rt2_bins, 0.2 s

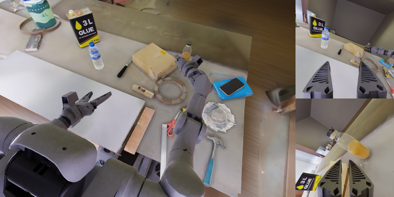R 850 -35 88, 76 52 -39, 2 -62 -79, 30. L 354 253 143, 93 -1 -36, 12 -93 34, 119. Camera 1 -173 836, 51 21 -83, 40 -92 1

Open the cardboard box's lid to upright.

0 127 128 136 128 128 128 191 128 128 128 128 128 128 2
